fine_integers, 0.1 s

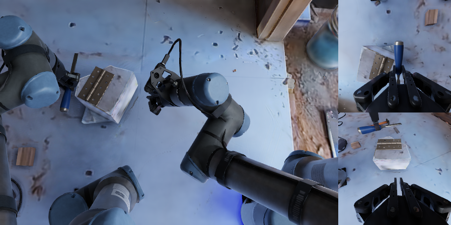R 366 90 178, 23 53 -81, 91 -41 0, 12. L 385 360 199, 0 -1 -100, 5 100 -1, 21. Camera 74 16 973, 29 2 -96, 3 -100 -1
36619,8995,17846,-22729,-14743,-7266,1161,38503,36038,19914,774,31378,-80,2083

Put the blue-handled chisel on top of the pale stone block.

36610,8991,17839,-22732,-14733,-7277,1210,38448,27075,19226,4696,31072,-55,2
